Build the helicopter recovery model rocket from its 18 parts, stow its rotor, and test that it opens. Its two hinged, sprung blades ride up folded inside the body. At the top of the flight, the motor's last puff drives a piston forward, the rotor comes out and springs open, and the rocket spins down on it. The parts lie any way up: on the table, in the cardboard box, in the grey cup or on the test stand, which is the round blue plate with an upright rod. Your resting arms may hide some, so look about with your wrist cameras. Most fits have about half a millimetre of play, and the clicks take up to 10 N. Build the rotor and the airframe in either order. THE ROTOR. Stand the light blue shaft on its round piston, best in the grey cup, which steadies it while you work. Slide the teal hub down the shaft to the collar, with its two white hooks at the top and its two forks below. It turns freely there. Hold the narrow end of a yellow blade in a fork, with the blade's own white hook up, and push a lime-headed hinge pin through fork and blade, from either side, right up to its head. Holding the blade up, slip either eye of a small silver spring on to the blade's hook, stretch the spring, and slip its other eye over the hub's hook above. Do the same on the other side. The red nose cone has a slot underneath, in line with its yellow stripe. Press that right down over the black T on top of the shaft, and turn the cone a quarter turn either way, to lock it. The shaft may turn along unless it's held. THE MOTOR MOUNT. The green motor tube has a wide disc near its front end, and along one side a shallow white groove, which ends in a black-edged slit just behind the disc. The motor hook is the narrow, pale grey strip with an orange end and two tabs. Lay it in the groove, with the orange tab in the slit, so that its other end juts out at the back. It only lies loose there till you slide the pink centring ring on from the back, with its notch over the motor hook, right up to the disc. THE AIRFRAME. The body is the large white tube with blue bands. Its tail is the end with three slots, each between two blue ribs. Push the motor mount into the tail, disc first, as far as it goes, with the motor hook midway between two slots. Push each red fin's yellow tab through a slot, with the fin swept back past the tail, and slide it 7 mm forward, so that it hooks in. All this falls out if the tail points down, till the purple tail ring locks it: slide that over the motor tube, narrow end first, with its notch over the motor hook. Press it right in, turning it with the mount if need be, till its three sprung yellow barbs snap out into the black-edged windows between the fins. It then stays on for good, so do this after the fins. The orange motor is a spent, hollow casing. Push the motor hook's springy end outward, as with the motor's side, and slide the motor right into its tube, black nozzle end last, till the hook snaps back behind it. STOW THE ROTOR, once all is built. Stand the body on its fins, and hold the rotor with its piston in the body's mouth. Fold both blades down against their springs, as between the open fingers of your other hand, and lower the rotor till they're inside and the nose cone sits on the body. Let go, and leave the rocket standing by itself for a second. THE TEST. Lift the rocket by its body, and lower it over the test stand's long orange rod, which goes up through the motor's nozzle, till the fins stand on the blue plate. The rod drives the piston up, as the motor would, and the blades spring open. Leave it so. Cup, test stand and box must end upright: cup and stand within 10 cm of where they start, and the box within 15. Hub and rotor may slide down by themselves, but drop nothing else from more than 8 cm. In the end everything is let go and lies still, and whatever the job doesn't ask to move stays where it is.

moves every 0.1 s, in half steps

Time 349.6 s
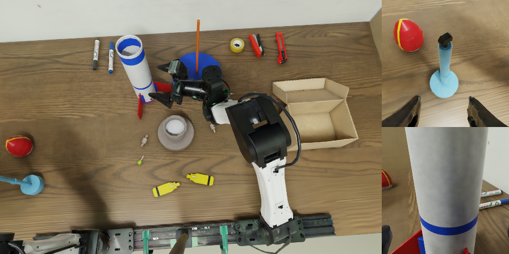C570 R468669353403499524524498597096 L367662265516570570598497480036

R504486500
hold
hold
hold
hold
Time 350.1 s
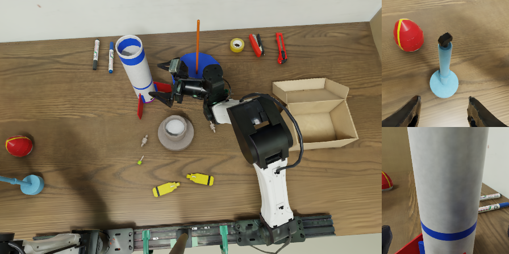C570 R468667353403498524524497597096 L367662265516570570598497480036

R514506507498502494462
R525508511497506490462
R553504519501510482465
R571496522507510478482
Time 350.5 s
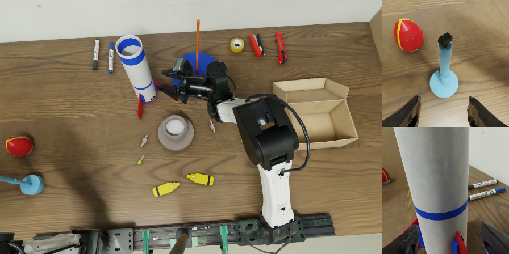C570 R474670355404507527527503596046 L367662265516570570598497480036

R569490520513510479492
R570488510517506479500
R570496500513504475500
R566500495513502477500
